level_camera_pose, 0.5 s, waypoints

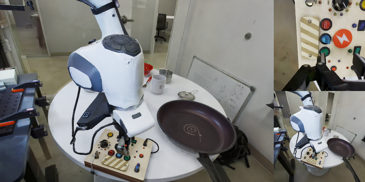R 2 405 337, 8 99 15, 28 -17 95, 52. Camera 474, 3 51 86, 100 -7 0
R500601334508599515528483595052

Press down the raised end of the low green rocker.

R506604346513599497529499596000
